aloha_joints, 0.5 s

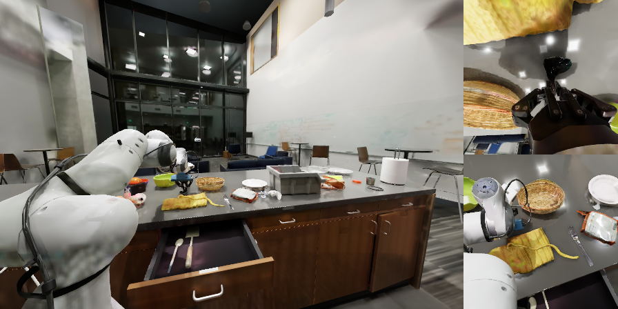R joints 29 58 2 -62 -1 139 0, 740 426 26, 27 16 -95, -51 86 0, 15. Camera -83 -387 436, 89 44 -13, 44 -90 -1
[0.504, 1.011, 0.029, -1.078, -0.013, 2.424, -0.009, 0.17]

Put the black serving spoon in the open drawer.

[0.470, 0.762, 0.034, -1.301, -0.006, 2.387, -0.038, 0.00]
